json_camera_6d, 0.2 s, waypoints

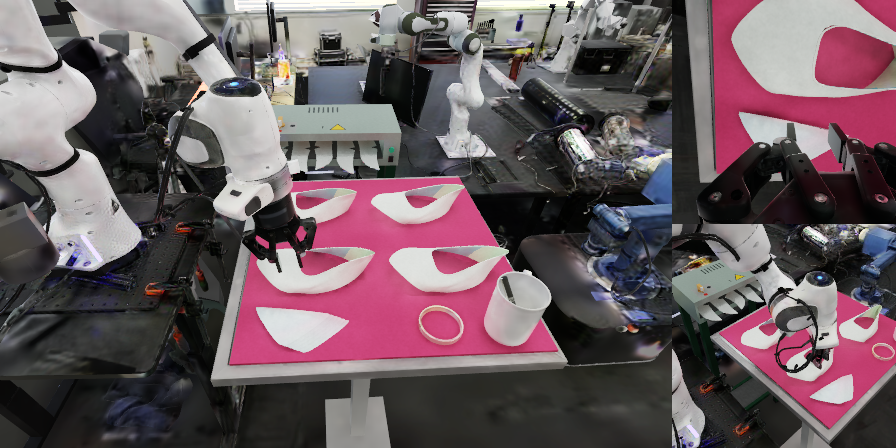R -91 76 718, 15 78 61, 98 -21 3, 38. Camera 632, 0 -78 -63
{"arm": {"position": [-0.091, 0.076, 0.718], "rotation": [-0.150, -0.594, 0.790, 0.978, -0.207, 0.030], "gripper": 0.038}}

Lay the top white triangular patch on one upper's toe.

{"arm": {"position": [-0.111, 0.083, 0.709], "rotation": [-0.387, -0.543, 0.745, 0.917, -0.309, 0.251], "gripper": 0.044}}
